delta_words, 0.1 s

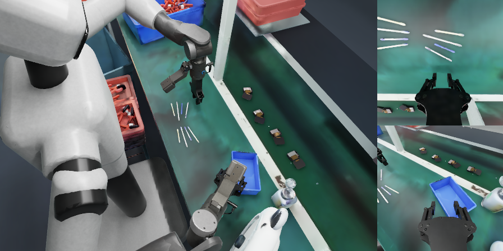R 146 737 294, 47 50 73, 84 -2 -53, 48. L 30 770 640, 1 100 1, -36 -1 93, 29. Camera 817, 0 83 55, 100 0 0

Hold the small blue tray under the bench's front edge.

R right 4 down 28 away 12 tipaway 0 close 1 L left 8 down 23 near 1 tipaway 0 close 1
